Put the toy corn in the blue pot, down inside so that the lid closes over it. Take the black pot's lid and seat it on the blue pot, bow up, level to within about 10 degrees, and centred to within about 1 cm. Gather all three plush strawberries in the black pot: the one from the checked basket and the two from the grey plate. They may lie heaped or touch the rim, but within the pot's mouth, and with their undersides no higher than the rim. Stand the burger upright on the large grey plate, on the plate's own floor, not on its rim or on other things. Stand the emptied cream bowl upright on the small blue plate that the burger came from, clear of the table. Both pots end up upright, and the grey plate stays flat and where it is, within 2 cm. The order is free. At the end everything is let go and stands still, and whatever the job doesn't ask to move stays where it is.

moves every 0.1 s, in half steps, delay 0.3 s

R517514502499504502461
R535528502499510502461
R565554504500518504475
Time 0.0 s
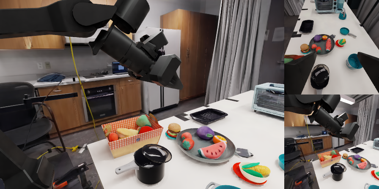C515 R520519344574560530539498408085

R588568504499524506500
R600580506496526507510
R602582507496528507500
R604580508496528507500
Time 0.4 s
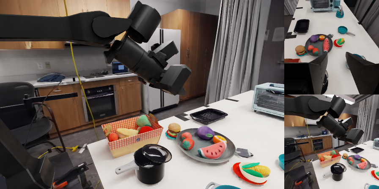C515 R529526345575562524532498405043

R602582507498528508500
R605582506498528508500
R605580506499530506500
R605580506499528506500
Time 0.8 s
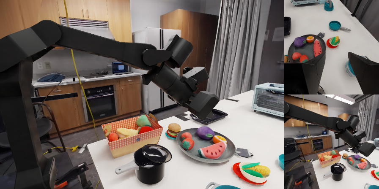C515 R550544346574567508514496401046

R603582505497526505500
R598584505497522505500
R595586508498518504500
R580578507499512502500
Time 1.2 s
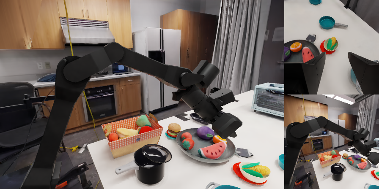C515 R570561348571570493496495400046

R567568505499506502500
R546548503
R530530502
R513514502
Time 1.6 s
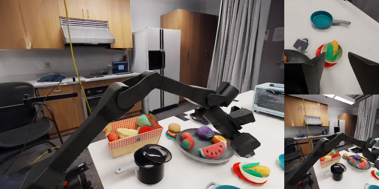C515 R588579349567572484485492401046

R504502502
hold
hold
hold
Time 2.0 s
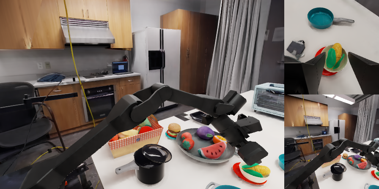C515 R593585349567573484484492402046

R507522499
R515546497
R521562495
R523566494
R518548496
R511530497
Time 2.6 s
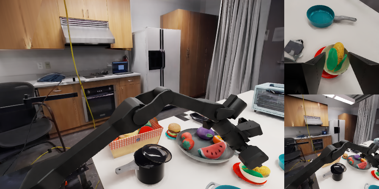C515 R594590349567573484484493401046

R505512498
R503502499
hold
hold
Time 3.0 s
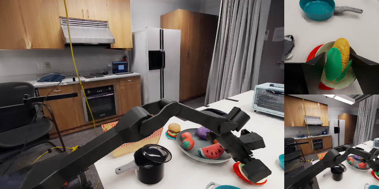C515 R597599348567573484484493402046

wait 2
R500500500501500498495
R500500500501500498495
R500502500500500500495
R502498501500500500495
R500498500500500500495
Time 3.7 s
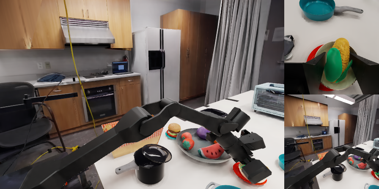C515 R597600348567572484484493401041

R500502500500500500495
R501502498500500500495
R500500500500500500495
R500500500500500500495
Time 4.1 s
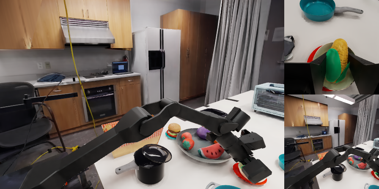C515 R597599348567572484484493401035

R500500500500500500508
hold
hold
hold
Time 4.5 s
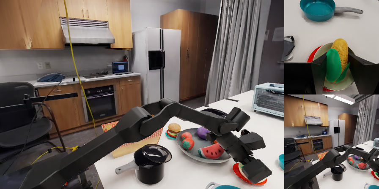C515 R597599348567572484484493401033

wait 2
R496480500
R490458502
R478424495500498504500
R469392491501496507500
R440418458502486526500
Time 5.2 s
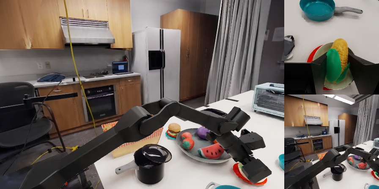C515 R597598348567573484485493401033

R418448431502476544500
R406478412503472555500
R404486411504470558500
R405486413505472552500
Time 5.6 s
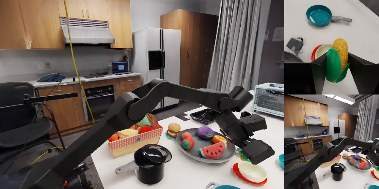C515 R588581343559580489492492401033

R408490412504474545500
R420502423502482530500
R433508437502490519500
R454510458500496509500
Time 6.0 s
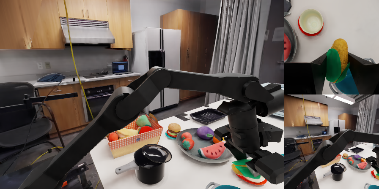C515 R569577325525597501513497401033

R472508472
R488502487
R496500498
hold
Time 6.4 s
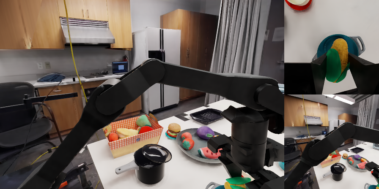C515 R557579314513599503520500402033

hold
hold
hold
hold
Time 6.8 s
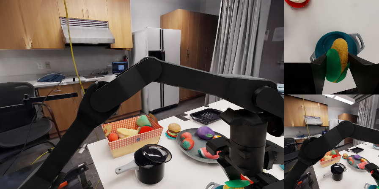C515 R556579313513599503520500402033

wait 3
R500518500
R501538498
R501566498
R503580499
R503578499
R503568499
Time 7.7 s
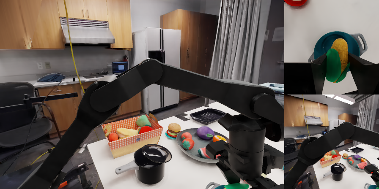C515 R556583313514599503520500402033

R502548501
R500534500
R501514498
R498508499
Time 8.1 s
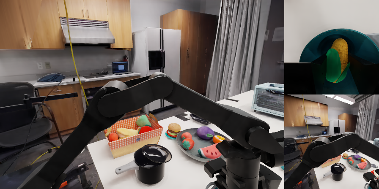C515 R556598313514599503520500402033

hold
hold
hold
hold
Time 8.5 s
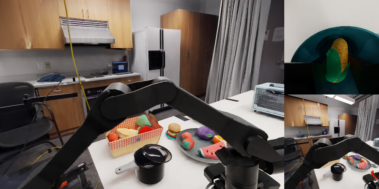C515 R556601313514599503520500402033

hold
R500500500500500500514
R500502500502498501511
R500500500500498500505
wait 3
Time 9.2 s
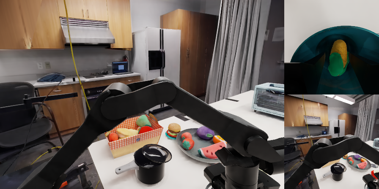C515 R556601313514599503520500402045

hold
hold
hold
R500476500
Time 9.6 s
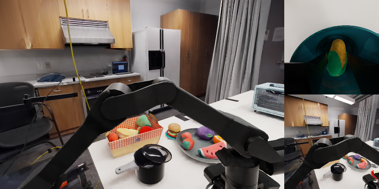C515 R556601313514599503521501402041

R500454500
R495416506499504502500
R487390512499508502500
R458406546498526508500
R430434576495542515500
R418460595494552517500
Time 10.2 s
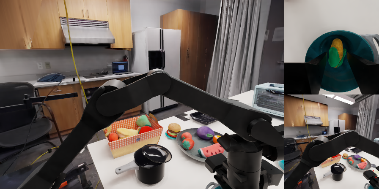C515 R556589313513599503519501402041

R412468597494554517500
R412470597494554517500
R412470599494554517500
R413476599495550515500
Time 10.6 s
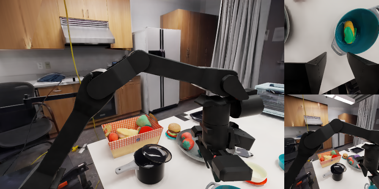C515 R543576329503600496491497400041

R413482599495546513500
R425492585497532510500
R435500575498520508500
R457506550500510504500
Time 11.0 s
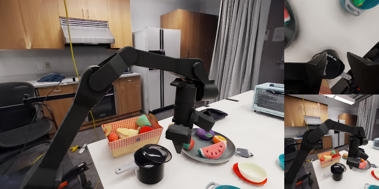C515 R526571348490599491457488411041

R471508535
R487506516
R497500505
hold
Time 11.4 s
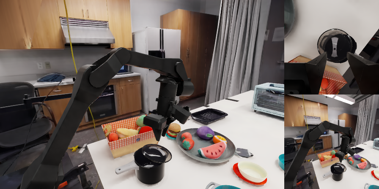C515 R514571361484598492446484417041

hold
hold
hold
hold
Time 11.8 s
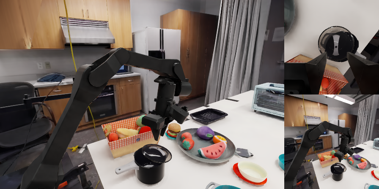C515 R514571363485599492446485417041

R496520498500500500486
R493540496500500500486
R491552495498500499493
R493550496498500499508
R493538496
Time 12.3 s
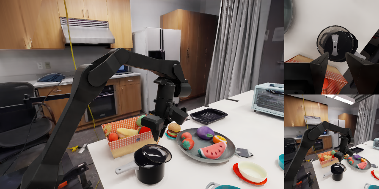C515 R513573362484598492446484417027

R495528497
R499514497
R499506497
hold
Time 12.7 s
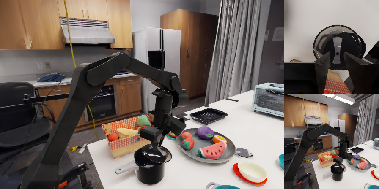C515 R512582362485599491446485417029

hold
hold
hold
hold
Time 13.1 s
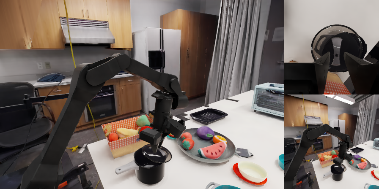C515 R511583361485598491446484417029

R500500500500500500471
R500500500500500500471
R500500500500500500486
R500500500500500500491
R499500502500500500491
R500500500500500500491
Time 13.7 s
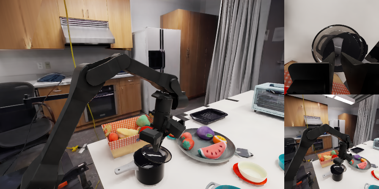C515 R511583361485598491446484417009

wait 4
R501478498
R504454497502498501491
R534444464505480496491
R561450430506466492491
R581472407507456490491
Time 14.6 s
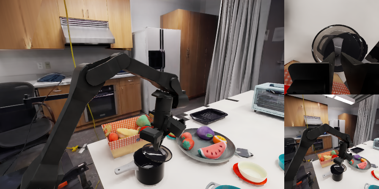C515 R512581361485599491446485417009

R588488401508452488491
R591498401508450488491
R592500399508450488491
R589500400505454489491
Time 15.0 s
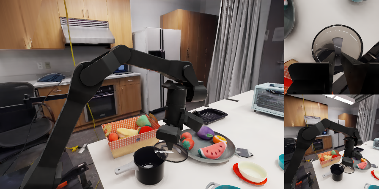C515 R523573347491599494466491406009

R589502400505458489491
R579508412505470494491
R566512428505480496491
R545510451501490498491
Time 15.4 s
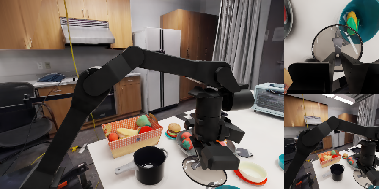C515 R541573327500600498499498400009

R531508466
R514504485
R505502494
hold
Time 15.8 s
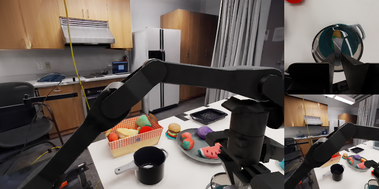C515 R553575313503600501511501401009

hold
hold
hold
hold
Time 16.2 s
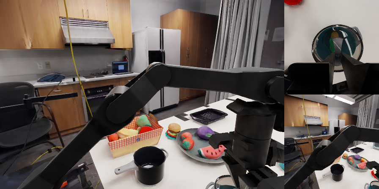C515 R554576312503600501511501401009

R500518500501500507491
R500536500500500513491
R500536500501502512491
R500526500
R500516500499500502491
R500514500
R500506500
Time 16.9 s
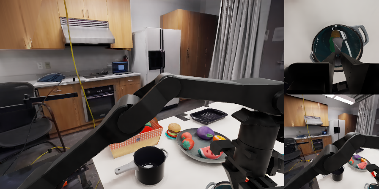C515 R554582312496600501511501401009

R500506500
R499504502
hold
hold
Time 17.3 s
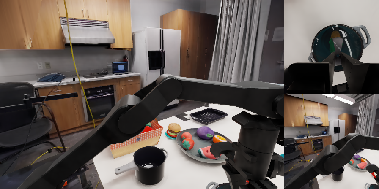C515 R554583312496600501511501401009

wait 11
R500500500502500501525
R500498500502500501525
R500500500499500502522
hold
R501474498500500496500
R501454498500500491500
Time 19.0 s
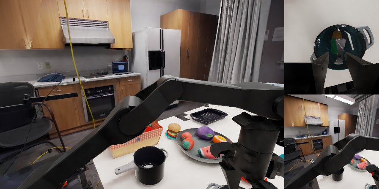C515 R554583313495600502511502401034

R499430529503492486500
R496418556504484484500
R491448597504472488500
R491480619504464493500
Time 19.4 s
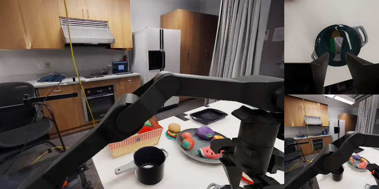C515 R554578313499600501511501401034

R491500632503460490500
R488500633505462487500
R490498630505462482500
R490496630506462480500
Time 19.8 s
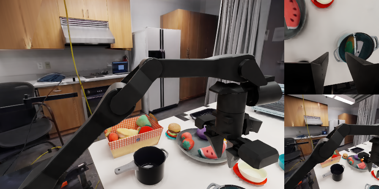C515 R553570332506600504531502405034

R491500632506462480500
R491502632506462480500
R490520625505468485500
R491538619504476488500
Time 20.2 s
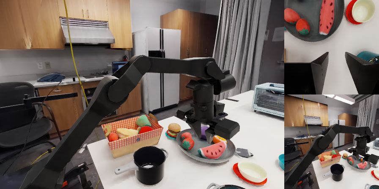C515 R551570358516598510555500416034

R495550594502486492500
R497552572502492496500
R498542544
R498530530
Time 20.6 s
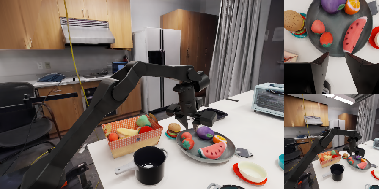C515 R549576383523596518571496429034

R499512515
R500502504
R502496501
hold
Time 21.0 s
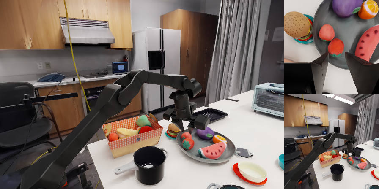C515 R549584391523595519572496431034

R499496502
hold
hold
hold
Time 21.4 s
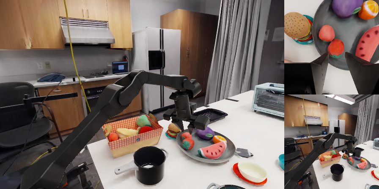C515 R549584391524595519572496431034

hold
hold
R500500500500500500530
R500498500500500500530
R500500500500500500518
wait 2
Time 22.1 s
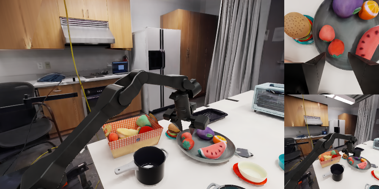C515 R549584391524595519572496431056

hold
hold
hold
R504526497
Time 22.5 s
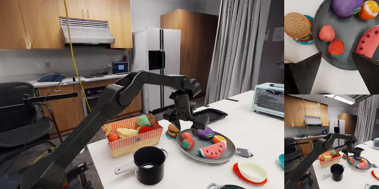C515 R549584391524595519572496431063

R508550493
R514566498
R517570506
R512552508
R508532506
R503514504
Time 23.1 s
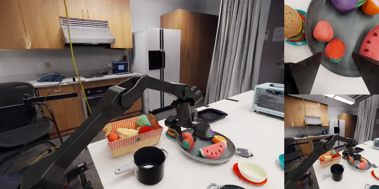C515 R551594391524595518572496431063

R502504501
hold
hold
hold
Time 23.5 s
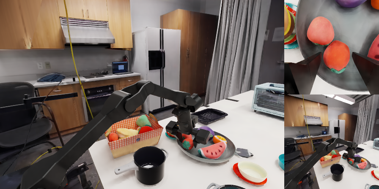C515 R552600392524595518572496431063

R500498500500500500460
R502498501500500500460
R500500500500500500460
R500500500500500500463
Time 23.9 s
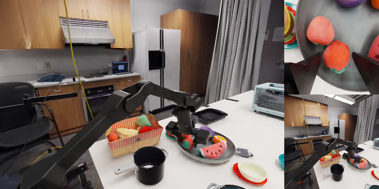C515 R552600392524595518572496431056

R500502500500500500464
R502498501500500500464
hold
hold
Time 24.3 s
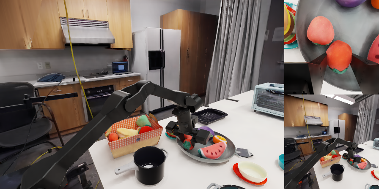C515 R552600392524595518572496431037

hold
hold
hold
hold
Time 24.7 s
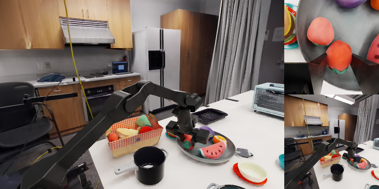C515 R552600392524595518572496431037

hold
R498476499
R496452495
R490408493
R486380488
R448402465502506501490
R414434440504512502490
R392476422503516504490
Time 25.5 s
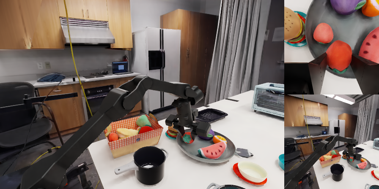C515 R551588391523596518572496431037

R389490419503516504490
R386496419504514502490
R386502419503514504490
R400506429503510504490
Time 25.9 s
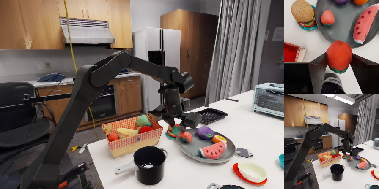C515 R534575379524595518567498425037

R415510438502508501490
R443512457
R461512471
R482506486
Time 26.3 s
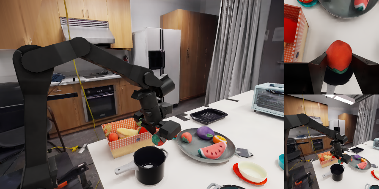C515 R513575364524595518560500420037

R493502496
hold
hold
R504516500
